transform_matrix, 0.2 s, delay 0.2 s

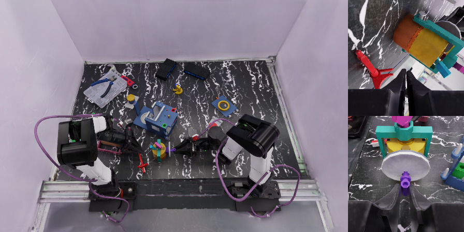R 166 30 63, -2 99 -11, 100 2 -1, 12. L 166 186 61, -3 -83 -55, 29 -54 79, 0. Camera -178 29 962, 50 1 -87, -1 -100 -1
right matrix: 0.005 1.000 -0.024 0.166 0.112 0.024 0.993 0.030 0.994 -0.008 -0.112 0.063; gripper: 0.012
left matrix: 0.957 0.287 -0.034 0.166 0.132 -0.539 -0.832 0.186 -0.257 0.792 -0.554 0.061; gripper: 0.000

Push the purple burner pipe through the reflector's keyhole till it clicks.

right matrix: 0.006 1.000 -0.026 0.166 0.112 0.025 0.993 0.031 0.994 -0.009 -0.112 0.063; gripper: 0.000
left matrix: 0.964 0.265 0.019 0.173 0.149 -0.480 -0.864 0.162 -0.220 0.836 -0.503 0.062
